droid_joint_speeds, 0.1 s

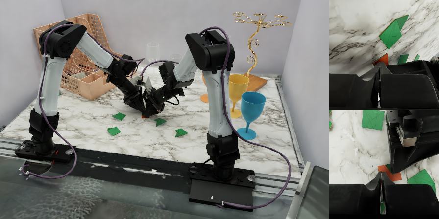R joints 36 110 56 1 -40 -41, 279 12 21, -1 79 -61, 100 1 -1, 0. L joints -27 115 64 -13 31 -42, 309 30 17, 10 -63 -77, 8 -77 63, 0. Camera -641 -243 687, 81 16 -56, 19 -98 0

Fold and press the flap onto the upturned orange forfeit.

[0.03, -0.19, 0.26, -0.84, 0.11, -0.23, 1.00, 0.18, -0.40, -0.32, -0.04, 0.06, 0.13, 1.00]
